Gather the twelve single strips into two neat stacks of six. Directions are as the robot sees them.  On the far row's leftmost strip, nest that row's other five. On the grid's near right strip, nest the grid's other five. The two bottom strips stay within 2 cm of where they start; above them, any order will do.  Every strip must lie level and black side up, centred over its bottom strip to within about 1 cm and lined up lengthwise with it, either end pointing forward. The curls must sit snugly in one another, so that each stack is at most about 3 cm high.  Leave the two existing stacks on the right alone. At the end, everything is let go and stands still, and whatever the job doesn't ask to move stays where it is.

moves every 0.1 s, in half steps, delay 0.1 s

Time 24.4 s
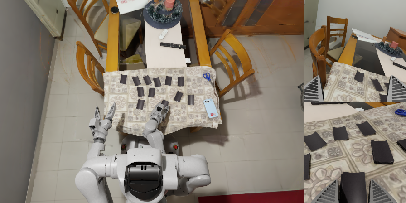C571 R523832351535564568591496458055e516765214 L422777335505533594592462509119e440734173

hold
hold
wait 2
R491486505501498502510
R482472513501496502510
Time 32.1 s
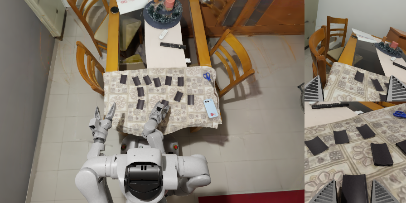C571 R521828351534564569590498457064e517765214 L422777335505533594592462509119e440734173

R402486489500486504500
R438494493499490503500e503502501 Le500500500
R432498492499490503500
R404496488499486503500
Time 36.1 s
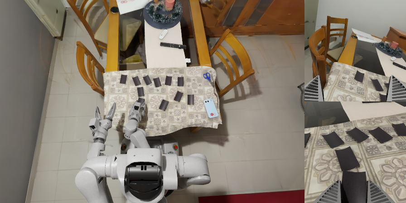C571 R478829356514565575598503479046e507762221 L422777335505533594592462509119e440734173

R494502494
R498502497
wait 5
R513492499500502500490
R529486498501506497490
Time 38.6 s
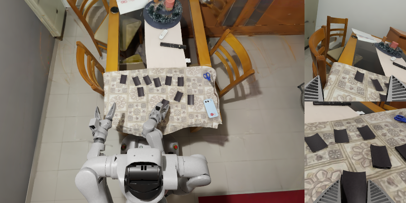C571 R523828351537564568591490460046e515765215 L422777335505533594592462509119e440734173

R497508499501500502512
R497506499500500500509e496496498
R497504499
hold
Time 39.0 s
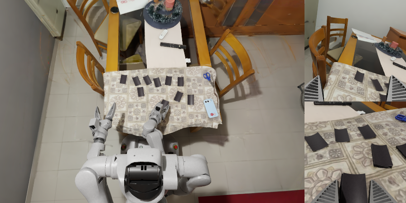C571 R523829351536563568591491460056e516765215 L422777335505533594592462509119e440734173

hold
hold
R502502499500500500510e508506502 Le500500500
R492490502500500500510
R483474510501500502505
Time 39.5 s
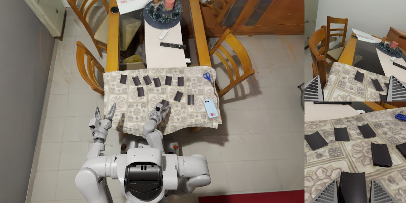C571 R524829350537564568591490460062e516765215 L422777335505533594592462509119e440734173

R451472523500488504500
R429476534501476506500
R402484543502466508500
R392490549503460510500e507514531
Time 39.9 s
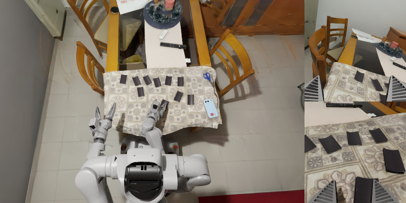C571 R514826355528564572595493470064e516766218 L422777335505533594592462509119e440734173

R387494552503458510500e510518540
R392498549502458508500
R404500546501462506500
R418500543501468506500
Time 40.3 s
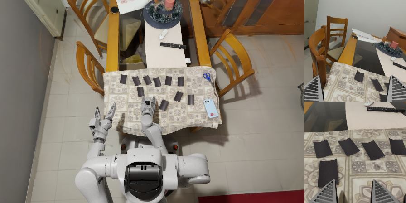C571 R491825365501564577600500498064e519770226 L422777335505533594592462509119e440734173

R437506536502476503500
R449512528501482502500
R468514517501490502500
R480512510e518508517
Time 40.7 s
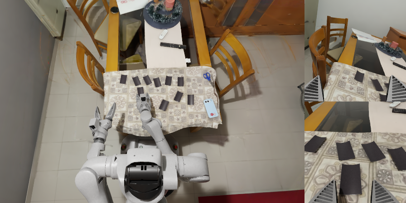C571 R480828372488564576599502513064e522773234 L422777335505533594592462509119e440734173

R489506502e515506510
R497500502
R496496500
R494496501
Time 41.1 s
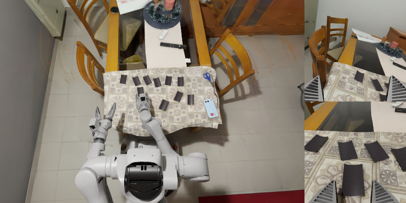C571 R479829373487563576599503514064e524774236 L422777335505533594592462509119e440734173

R493496500
R493498500
R495498499
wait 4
R496506524
R493512546
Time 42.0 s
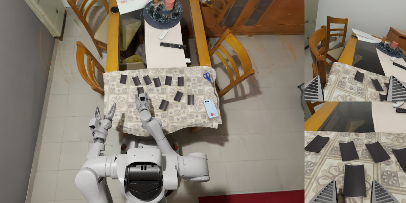C571 R478829373487563576599503515064e524774237 L422777335505533594592462509119e440734173

R493520554
R496526547
R498524527
R501516513
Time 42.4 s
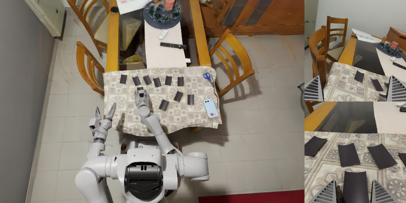C571 R476834381487563576599503515064e523774243 L422777335505533594592462509119e440734173

R503508505500500500471
R504504502500500500471
R504502502500500500487
R504502502500500500491
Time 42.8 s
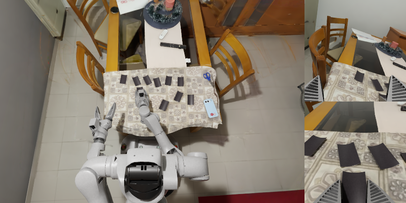C571 R476835382487563576599503515045e523774245 L422777335505533594592462509119e440734173

R504502502500500500491
R504502502498502501491
R504488502
R502474499e504502507
R500466500e506502506
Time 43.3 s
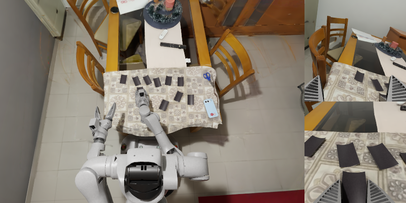C571 R476834382487564576599503514045e522774245 L422777335505533594592462509119e440734173

R501470502
R497482499
R495492499
R496498498
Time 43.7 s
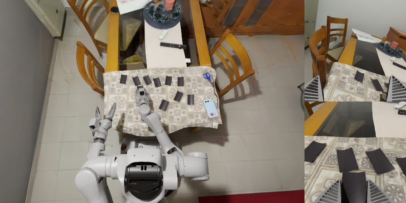C571 R477830383487564576599503514045e523774246 L422777335505533594592462509119e440734173

R496498498
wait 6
R514490492502506499490
R527480483501512497490
R555482464500522496490
R578486451498530497490
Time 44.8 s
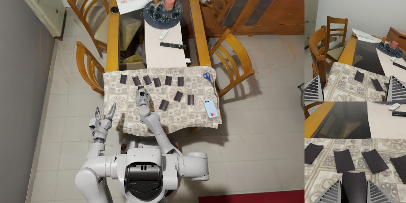C571 R481826380493563577600502508045e521773242 L422777335505533594592462509119e440734173

R597496432498538497490
R613502424500542496490
R616506421499544494490
R612506423497544495490e461460423
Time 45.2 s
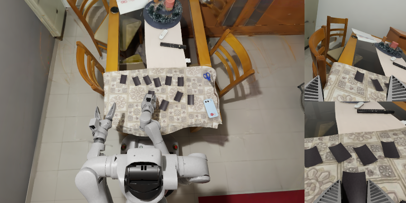C571 R501825367515563576598498482045e517770228 L422777335505533594592462509119e440734173

R595508433498536497490e459458436
R552510459497520499490e486482466 Le500500500
R551510464499518498490
R537504480501512497490e509500488 Le500500500
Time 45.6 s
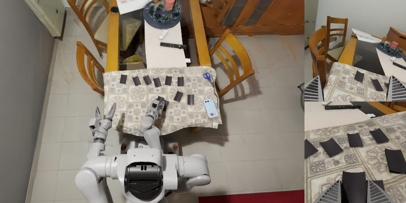C571 R515825356532564570592496462045e512765218 L422777335505533594592462509119e440734173

R534514479499506498490
R539520479
R532520483
R515516491
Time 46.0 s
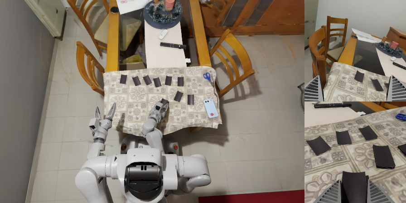C571 R522828352535564569591495458045e515765215 L422777335505533594592462509119e440734173

R508510498500500500514
R506508499500500500512
R506506499500500500509
R506504499
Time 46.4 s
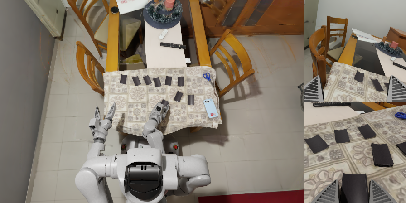C571 R522829351535564569591495459055e516765214 L422777335505533594592462509119e440734173

R507504500
R505504501
hold
hold
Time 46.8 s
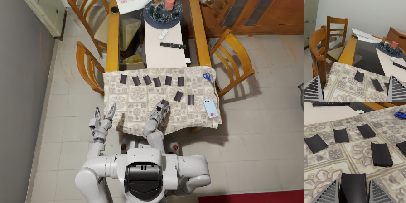C571 R523829351535564569591495459055e516765214 L422777335505533594592462509119e440735173

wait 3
R500500500500500500510e510506501 L500500500500500500460e500500500
R502484496502500499510 L508506514500500500460
R507464496502500499506 L519514528500500500466
R511448472503486501500 L537530553495498503491e449572543
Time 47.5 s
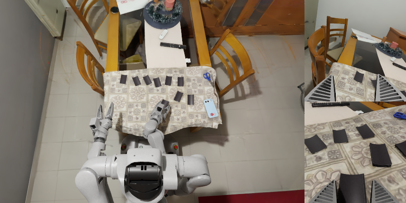C571 R524828351535563569591495458064e519765212 L423777337504533594592462509072e439738175

R521442450505474501500 L545538571492496507500e441600569
R534454416505464501500e604466378 L564546590488496512500
R551464394506458499500e642434356 L569554603485492514500
R553478386505460497500 L569556610483490515500
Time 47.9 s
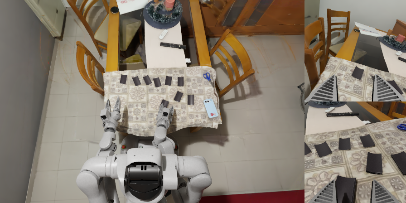C571 R530817342520560578597499476064e533761198 L433787350498541591593468516065e434756191

R540486392504462500500 L567556611483490515500e534596676
R527496406503468501500 L568560608482490513500e540570670
R520500418501474502500 L572562606485490514500
R512504439498484501500 L573568605485490514500
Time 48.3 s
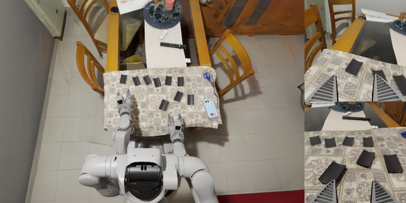C571 R539812326502555583600499499064e559741177 L447801370487552584594480527065e441774223

R509506453497492502500 L572570604484490512500
R503506475 L567560591486490511500e539496638
R500504488 L559552579487492510500e525488625
R498502497 L546542564491494508500
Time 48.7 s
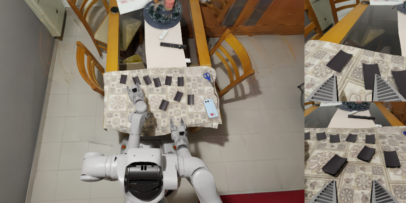C571 R541813319497556583600499505064e565730171 L460816387476561576593493535065e452775249

L538534552495496503500
L526522536
L515514524e489496535
L507504512e486500520
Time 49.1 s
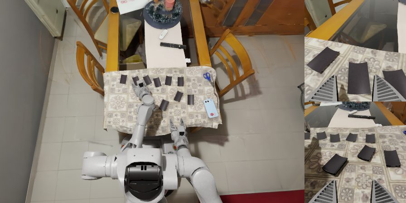C571 R541813319496556583600499505064e565730171 L467823395473563573593496537065e455773262

L498498508
hold
hold
hold
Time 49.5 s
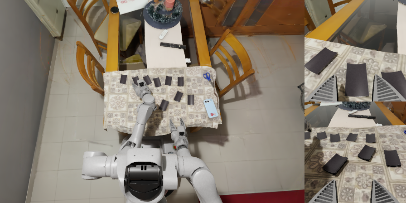C571 R541813318496556583600500505064e565730171 L467823396473562573593497537065e453772265

hold
L494508520
L486514539
L487524541
L493530535
L495528519e475498524
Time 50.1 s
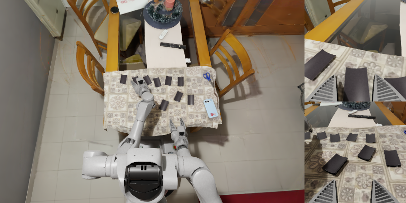C571 R541813318496556583600500505064e565730171 L465827402473563573593497538065e452772269

L498516508e476502515
L493506504501500502471
L497502502500500500471
L502502499499502498486
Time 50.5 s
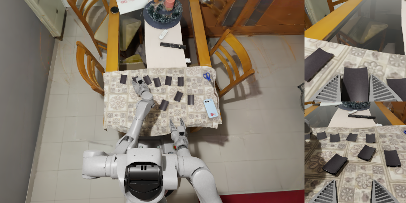C571 R541813318496556583600500505064e565730171 L464830404472562573593497538048e449771272

L503502501500502500491
L500502500500500500491
L502502499500500500491
L502488499
